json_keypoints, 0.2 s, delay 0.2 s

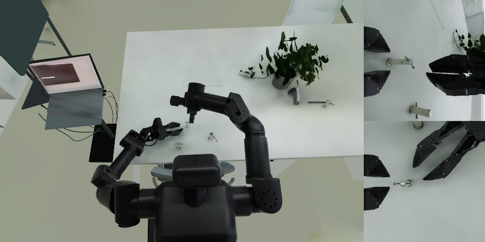R 536 -37 109, 0 0 -100, 98 -22 0, 18. L 523 41 37, 41 -81 -42, -89 -45 0, 33. Camera -134 39 1266, 50 -1 -87, -4 -100 -1
{"right": {"points": [535.3, -37.0, 228.9, 517.5, -32.4, 108.9, 554.3, -40.7, 109.0]}, "left": {"points": [474.8, 138.5, 87.0, 499.8, 29.3, 36.5, 547.0, 52.9, 36.5]}}

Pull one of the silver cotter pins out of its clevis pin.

{"right": {"points": [541.0, -31.9, 206.1, 522.5, -28.8, 86.1, 560.0, -35.9, 86.2]}, "left": {"points": [477.1, 132.9, 86.3, 502.0, 23.6, 36.0, 548.9, 46.8, 36.1]}}
